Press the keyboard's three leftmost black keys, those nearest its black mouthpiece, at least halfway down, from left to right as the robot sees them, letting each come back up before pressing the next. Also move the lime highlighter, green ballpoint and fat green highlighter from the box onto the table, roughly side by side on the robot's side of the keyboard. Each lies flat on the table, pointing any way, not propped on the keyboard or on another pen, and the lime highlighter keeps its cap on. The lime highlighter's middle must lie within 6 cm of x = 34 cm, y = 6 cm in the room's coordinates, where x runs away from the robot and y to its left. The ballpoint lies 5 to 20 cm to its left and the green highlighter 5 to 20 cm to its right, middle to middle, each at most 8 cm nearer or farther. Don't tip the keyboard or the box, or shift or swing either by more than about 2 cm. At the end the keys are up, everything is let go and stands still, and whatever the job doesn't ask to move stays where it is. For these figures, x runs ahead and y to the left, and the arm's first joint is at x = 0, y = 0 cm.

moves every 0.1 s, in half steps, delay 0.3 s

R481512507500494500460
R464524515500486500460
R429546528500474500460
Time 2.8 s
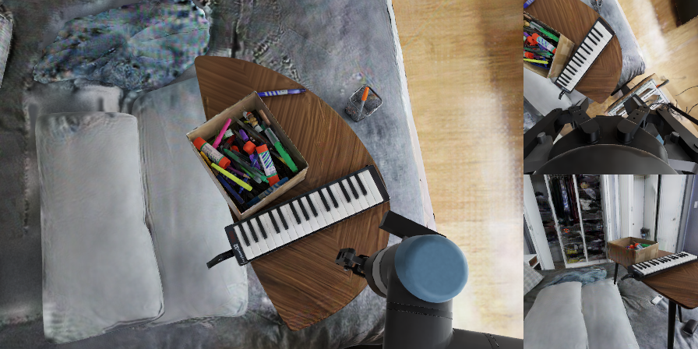C577 R549705251500600498590499456085

R399566537500462500490
R374584547500452500460
R355596554500444500460
R344604556500440500460
R337608556500438500460
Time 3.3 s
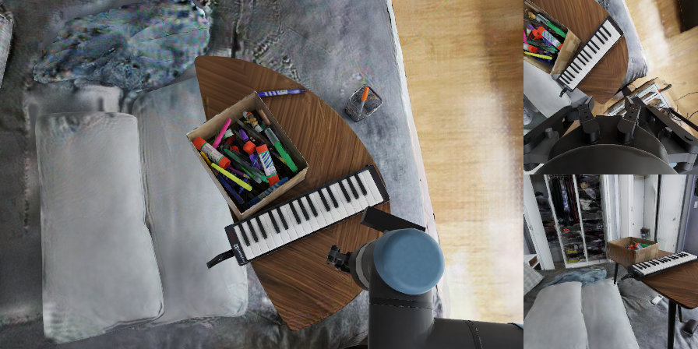C577 R541710255500600499594500466048

R334610556500438500460
R333612558500436500470
R339616557500436500485
R344620556502436501493
R366624548502440501500
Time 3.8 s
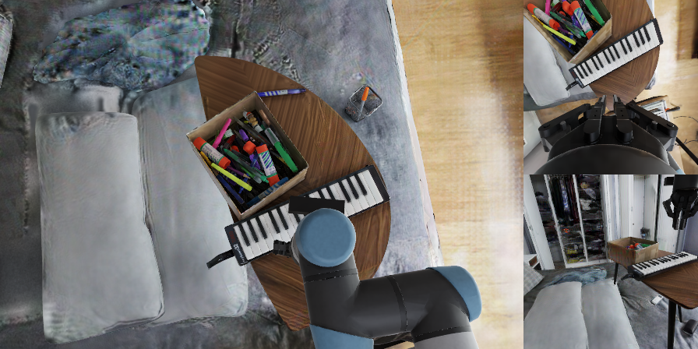C577 R517725264500600499600500497007

R386628543502444501500
R414616532500454500500
R439602524500462500500
R461572515500474500499
R478548507500482500499
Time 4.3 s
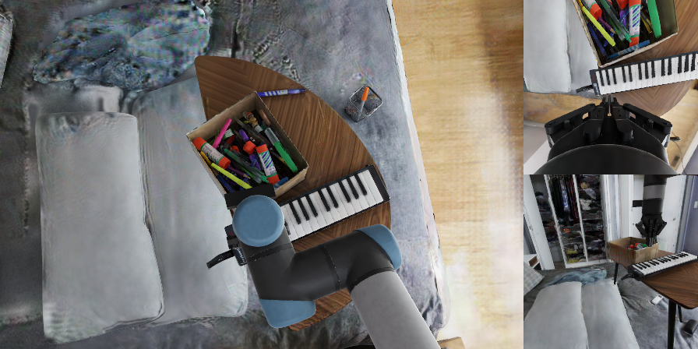C577 R497743272500600500596500528001

R489528502500490500499
R494516498
R498510496
R499508494
R501506496
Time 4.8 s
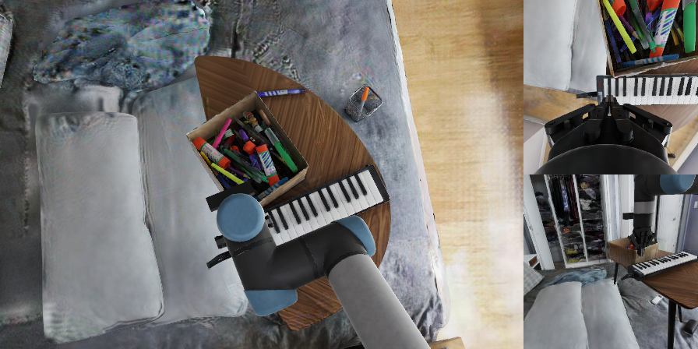C577 R492751274500600500592500538001

R501504496
hold
hold
hold
hold
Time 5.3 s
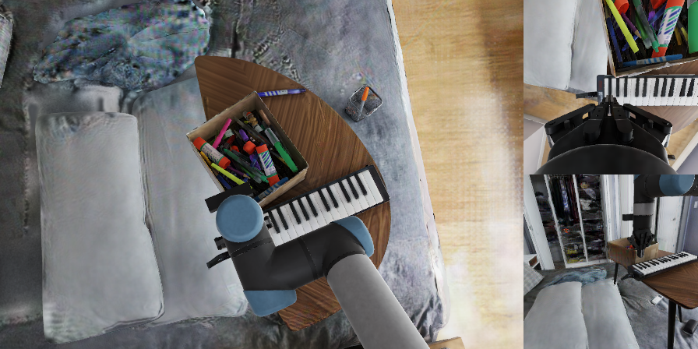C577 R492752274500600500592500539001

hold
R501516498
R502534497
R503552495
R504564493
R503562495
R502558497
R503548499
R502538501
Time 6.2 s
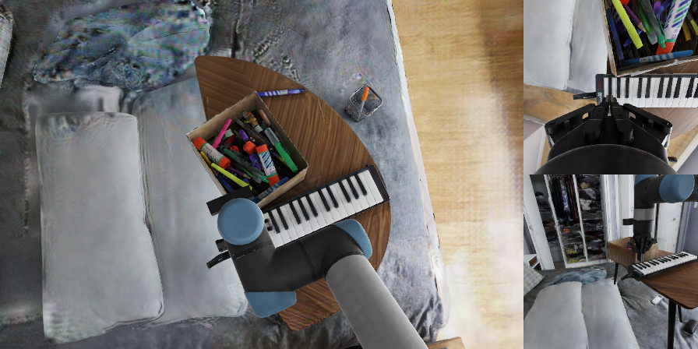C577 R492758273500600500592500539001

R502526501
R502516501
R502508501
R502504501
hold
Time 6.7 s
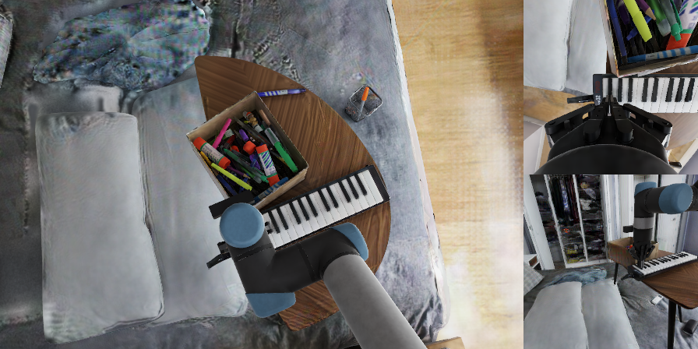C577 R492764272500600500592500539001

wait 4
R499490502
R500480500
R508474505
R520468510
R529476514
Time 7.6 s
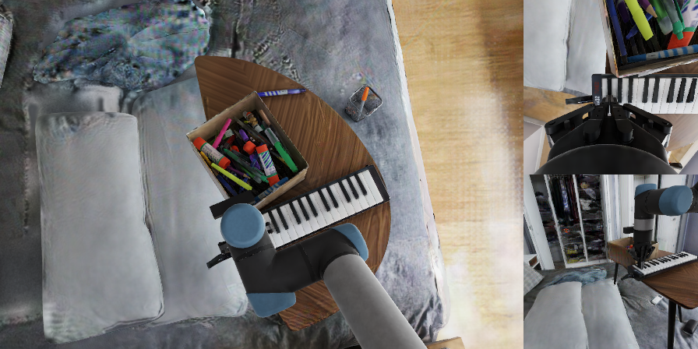C577 R493765273500600500592500539001

R534486517
R527500513
R520512510
R511516505
R505520503
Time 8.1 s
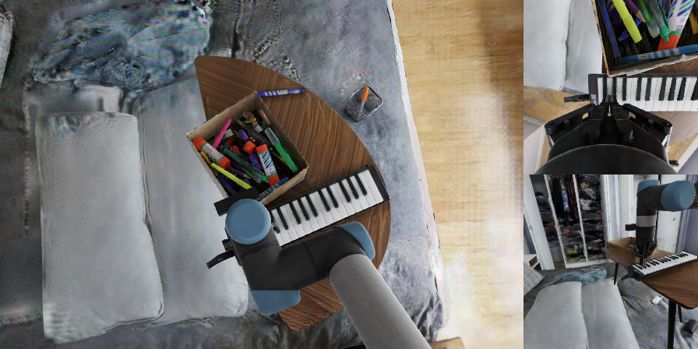C577 R496762274500600500592500539001

R502516501
R500510500
R500506500
hold
hold
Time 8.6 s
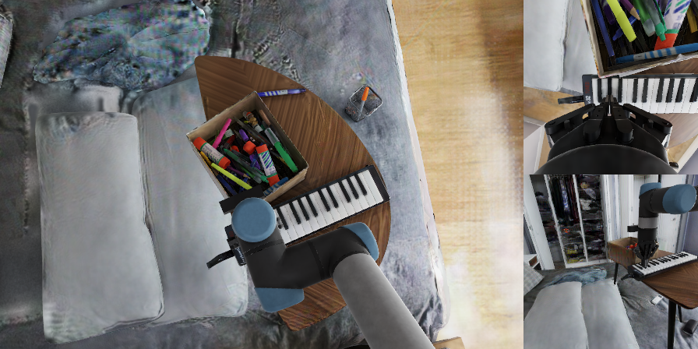C577 R498765275500600500592500539001

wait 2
R500490500
R500482500
R509474504
R521468509
R530476512
R537486517
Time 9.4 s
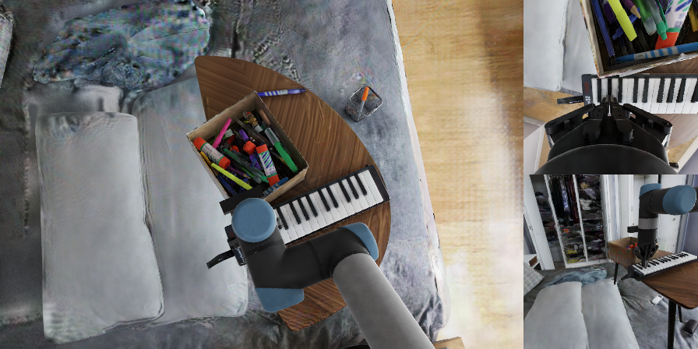C577 R498764275500600500592500539001

R531500515
R521512511
R513516506
R505520503
R502516501
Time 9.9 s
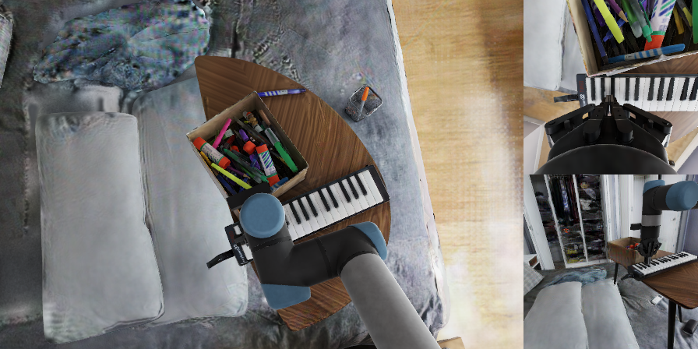C577 R502763277500600500592500539001

R502510501
R500506500
hold
hold
hold
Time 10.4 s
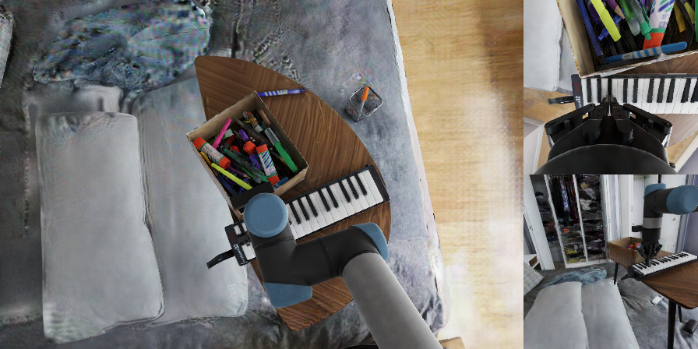C577 R503765277500600500592500539001

hold
R500482500
R500462500
R500430500496490502499
R500400500495482504499
R495370511490468508516
R490348520488458511516
R470376561486450515516
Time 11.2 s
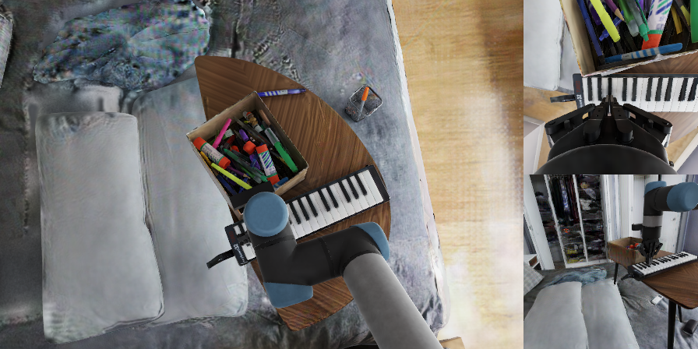C577 R503761277500600499591501541001

R453412598485448516516
R438452632485446516510
R428484654483448515500
R426502657484450513500
R428512654484454513500
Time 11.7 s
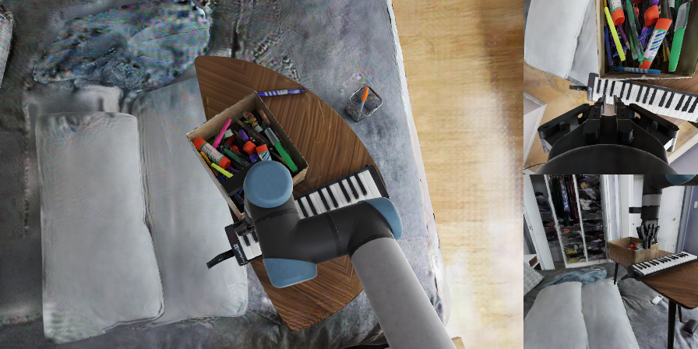C577 R500745283495600492581509558017

R439514630488462511500
R450512606489468510500
R464508570493478507500
R477504542495486504500
R486502522498492503500
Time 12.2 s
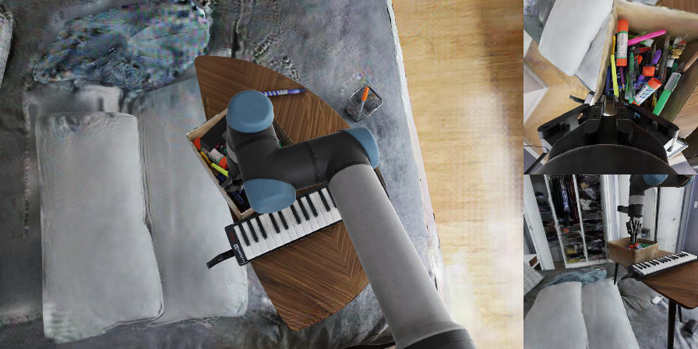C577 R489745307491598482562520576017

R491500511
R492498505
R494498501
R496498499
hold
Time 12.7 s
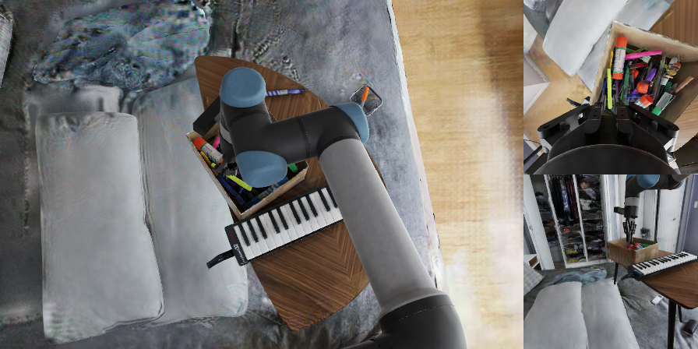C577 R487745312490597479557523579017

hold
hold
hold
hold
hold
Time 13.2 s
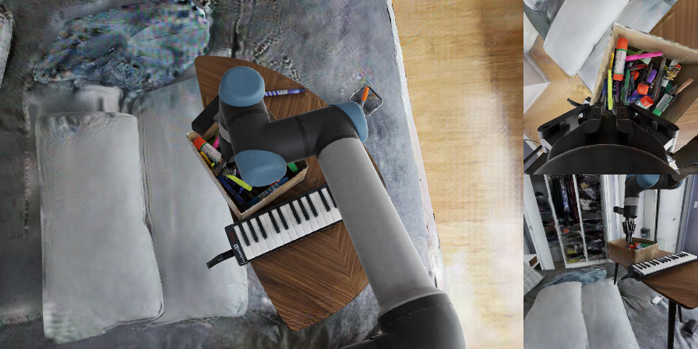C577 R486745312490597479557523579017

R501520496
R498540492501498498500
R495554490
R496560488
R496560488
R496556488
R497548491
R497542491
R499530494
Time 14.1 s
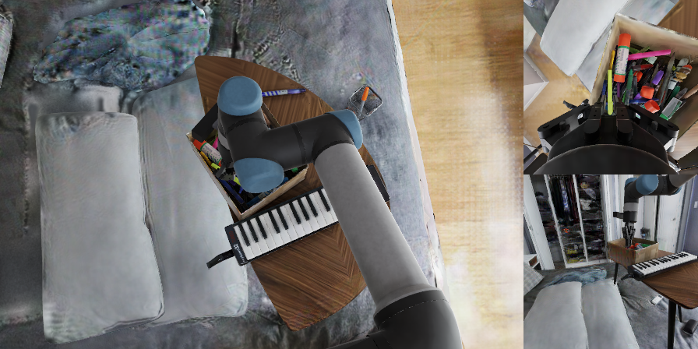C577 R485753311491597480556522580017

R499522497
R499514497
R501510498
R501506498
R501504498
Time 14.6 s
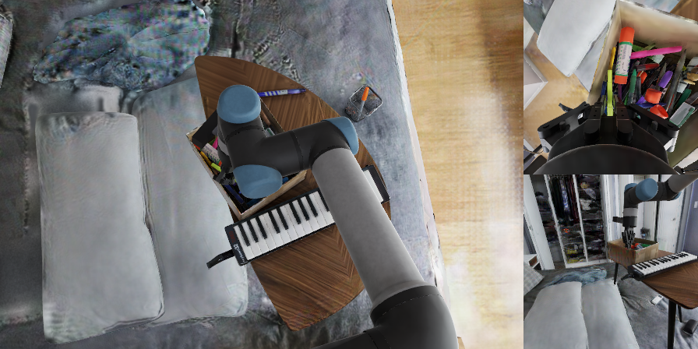C577 R485757310491597480556522580017

hold
hold
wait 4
R500500500499500502483
R500500500499500502483
R500500500500500500483
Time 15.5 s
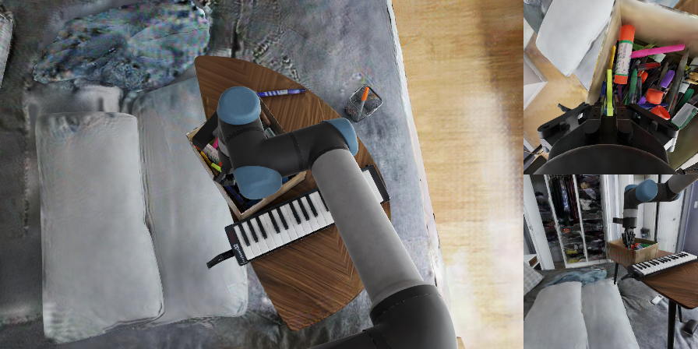C577 R485758309491597479556522580017

R500498500
R502498501500500500489
R502498501500500500490
R501488503500500500490
R502480504
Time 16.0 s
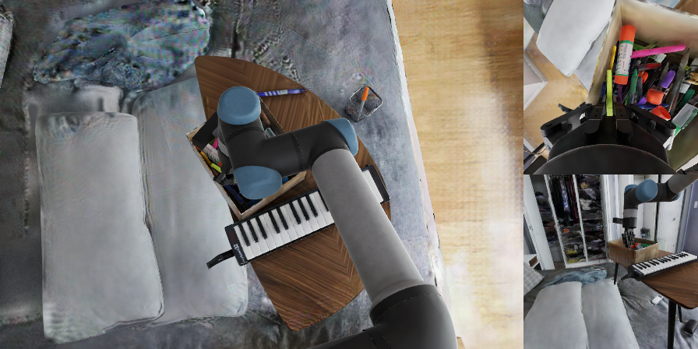C577 R485758309491597479556522580011

R501462506
R503448507
R503426509
R504408512
R504408512
R504412512
R503434509
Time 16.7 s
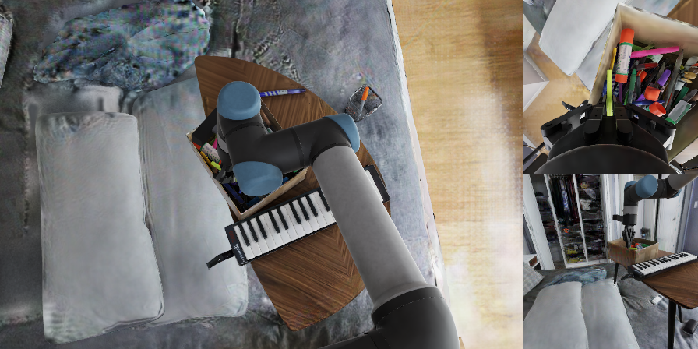C577 R485752310491597478556523580011

R503454507
R502472504
R502482504
R501488503
R501494503
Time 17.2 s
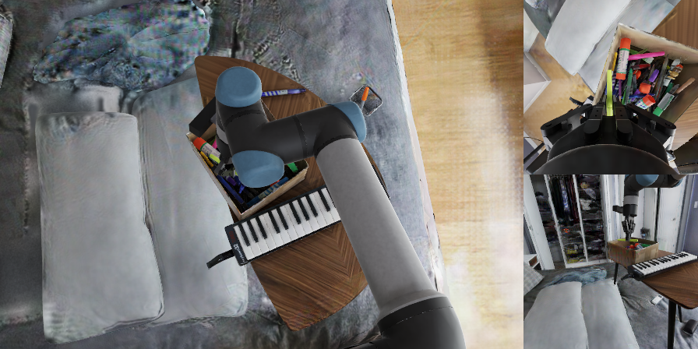C577 R485743311491597478556523580011

hold
hold
hold
R500504500
R500504500
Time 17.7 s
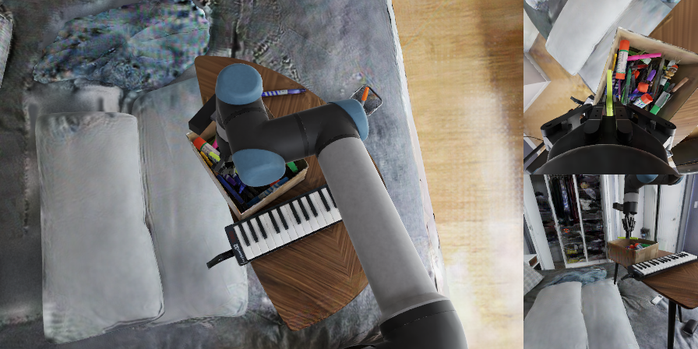C577 R486741311491597479556522580011

R500504500
R501504498
R499504497
R499504497
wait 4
R513500480501504498490
R527500463502508497490
R554500425506518494490
R578496396509526494490
R596496367511534490490
R610496350514538490490
R618502338514542490490
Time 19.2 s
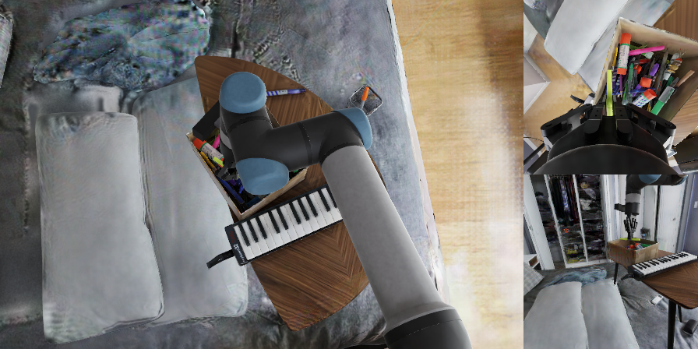C577 R489742307491598480559521578011

R621510333515544488490
R621528333515544488490
R620544335515544488490
R618560338515544488490
R617572340515544488490
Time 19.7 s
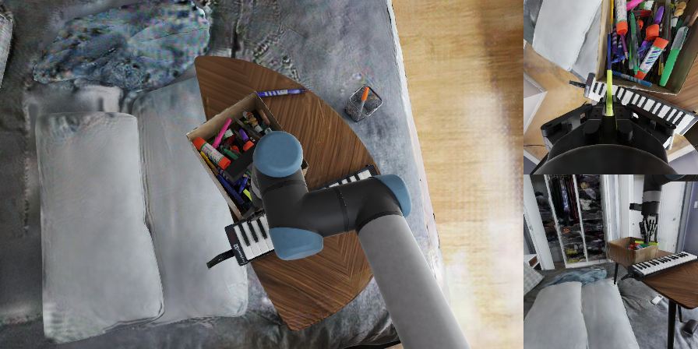C577 R505742285493599488574513566011

R607588355514542490490
R596602367514540490490
R573612399512530493490
R551620429508520495490
R531604456505512496490
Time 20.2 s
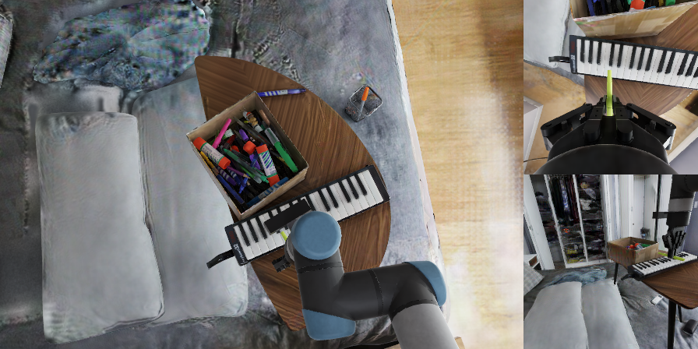C577 R522752261498600496587504549011

R518586476503506499490
R510566488
R506554494
R504536498
R500524500
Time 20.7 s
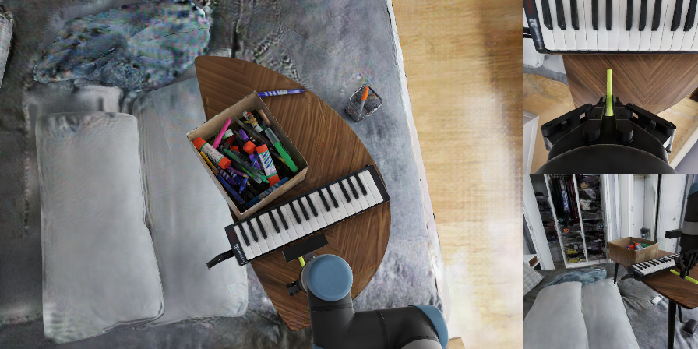C577 R530769250500600500592500539011

R500514500500500500514
R500508500500500500507
R500504500500500500507
R500502500500500500507
R499500502500500500505
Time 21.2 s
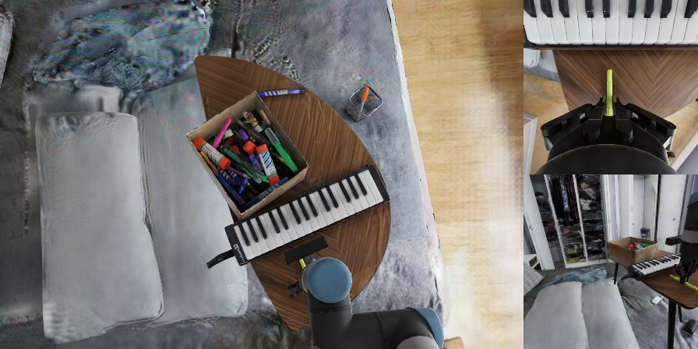C577 R530773250500600500592500539011

hold
hold
hold
R499478502
R500460500
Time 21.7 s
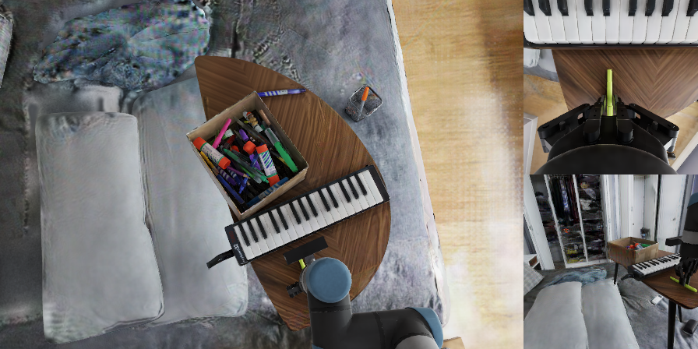C577 R530774250500600500592500539017

R498426503498494499500
R497396508498490499500
R479376536496482499500
R463364564496476499500
R443376599494474501500
R428390625494472501500
R416406643493472500500
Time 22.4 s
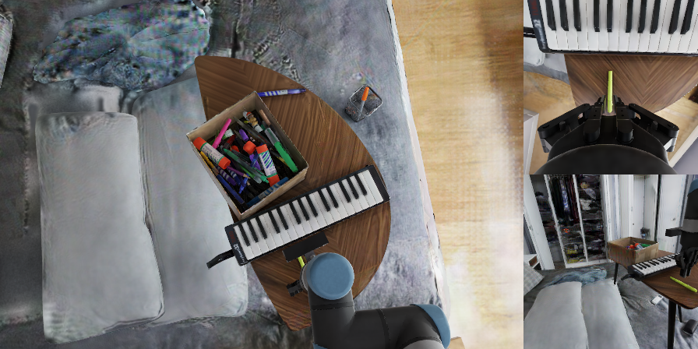C577 R529763251500600499591501542017

R409418653493472500500
R404434662493472500500
R402446665493472500500
R400466668493472500500
R398482670493472500500
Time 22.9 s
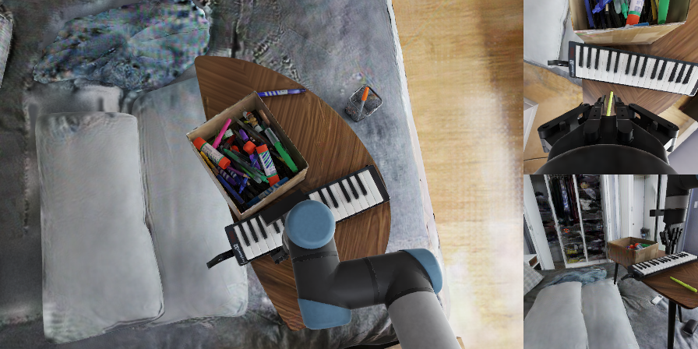C577 R519747270500600495584502554017

R397500672493472500500
R397514672493472500500
R400524664493472500500
R406528656494474501500
R420526629494478501500
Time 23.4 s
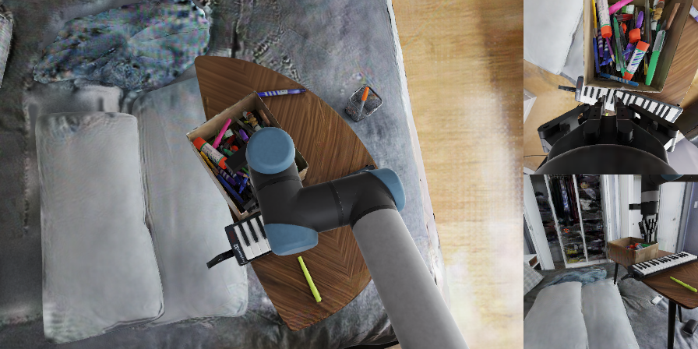C577 R503742298501600492574505567017

R436522606496482499500
R456516571497488501500
R472510544498492499500
R485506523
R493504510
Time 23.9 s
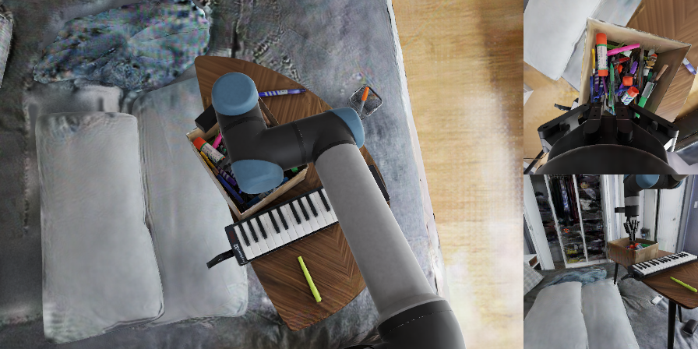C577 R491745317502599489567506574017

R497502505
hold
hold
hold
hold
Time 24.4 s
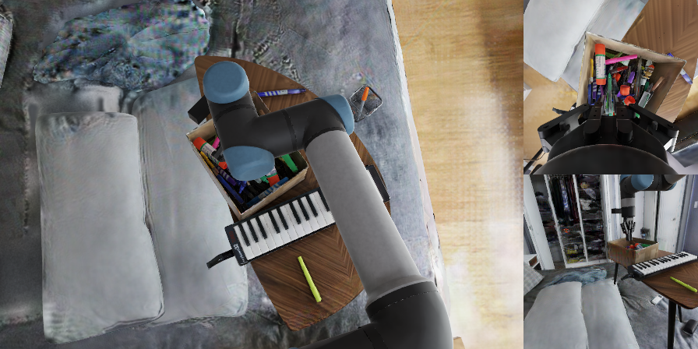C577 R489746322503599489565507576017

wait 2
R502522497
R502542494
R502556494499498502500
R502562494
R502560494
R502556494
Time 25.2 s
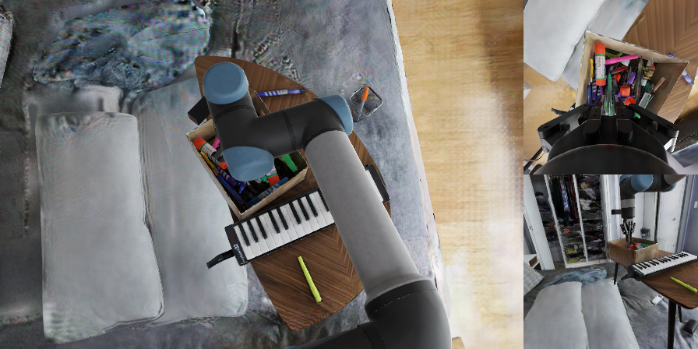C577 R489749321503599489565507576017

R502548494
R503542495
R502530497
R502520497
R501512498
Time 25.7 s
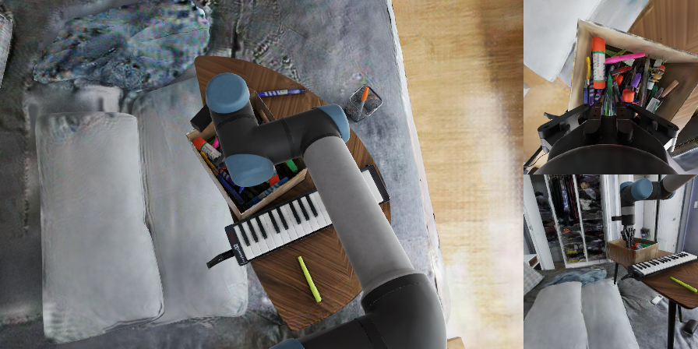C577 R489757320503599489564507577017

R501508498
R501506498
R501504498
hold
hold
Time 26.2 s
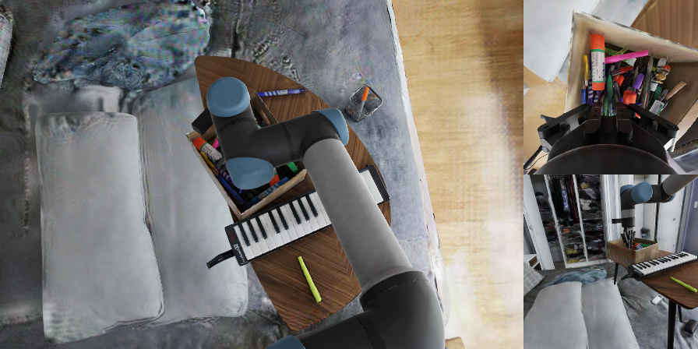C577 R489759320503599489564507577017

hold
hold
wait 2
R502498501501500498483
R502498501501500498483
R502498501501500498483
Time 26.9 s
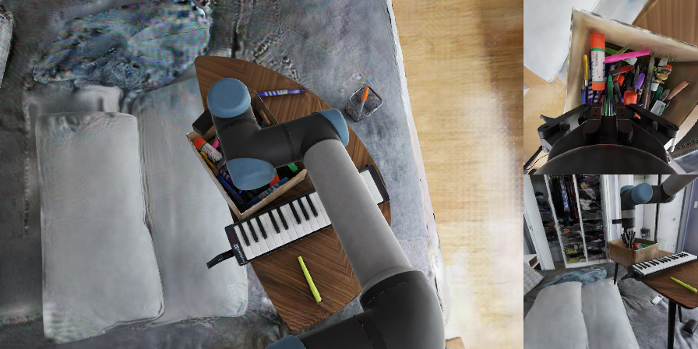C577 R489759320502599488564507577017

hold
R499498502500500500490
R497498501500500500491
R497488501500500500491
R497480501500500500491
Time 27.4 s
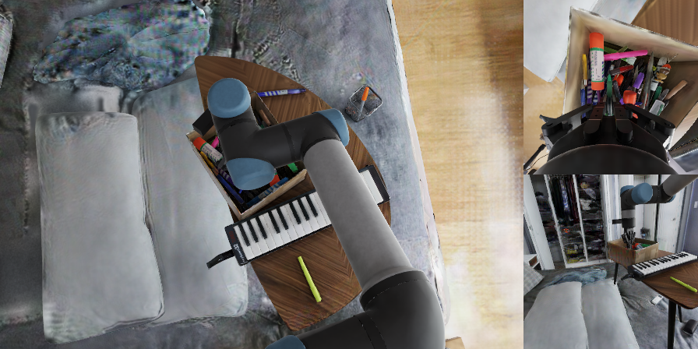C577 R489759320503599489564507577008

R497464501
R498448503
R498426503
R497408505
R497408505
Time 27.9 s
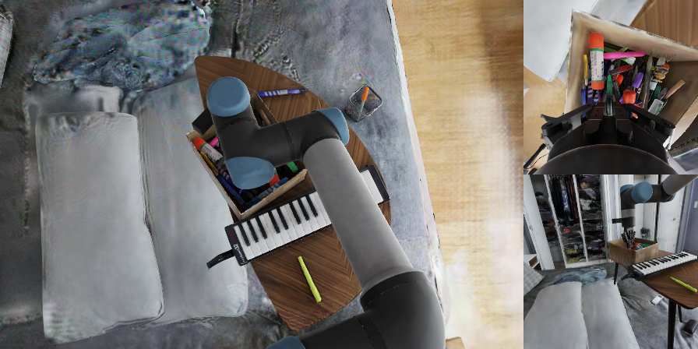C577 R489758320503599488564507576008

R497414505
R498438503
R499458502
R499474502
R498484499
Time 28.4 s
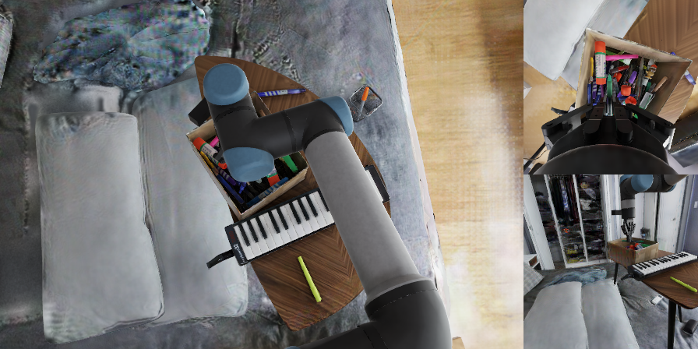C577 R489747321503599488564507576008

R498488499
R498492499
R498494499
hold
hold
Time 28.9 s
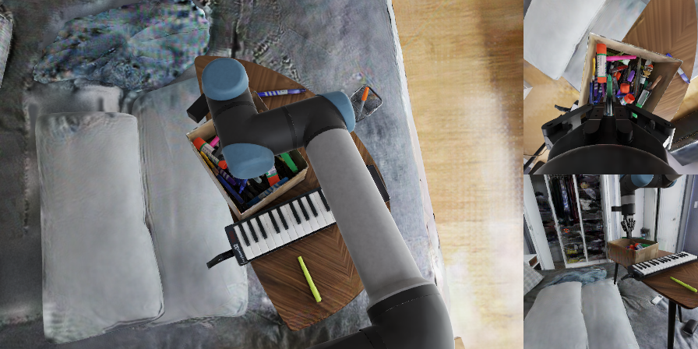C577 R489743321503599488564507576008

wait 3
R507502478502504501491
R515502455502508501491
R529502412504516501491
R543502373504522501491
R555502340507530500491
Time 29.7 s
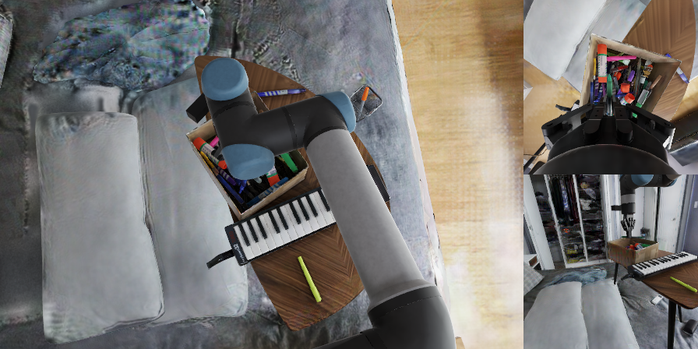C577 R489742320503599489564507576008

R562502318507534500491
R566506307507536500491
R569510299510536499491
R569526299510538499491
R569540299510538499491
